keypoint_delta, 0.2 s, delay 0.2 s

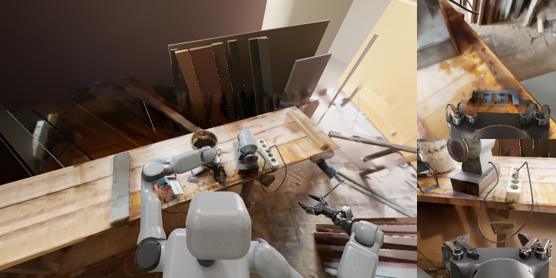R 542 1003 380, -40 58 70, 87 0 50, 89. L 88 1136 582, 44 89 -13, -30 1 -95, 84. Camera 1144, -1 76 65, 100 2 0

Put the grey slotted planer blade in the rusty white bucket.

L489463506506504542486502462
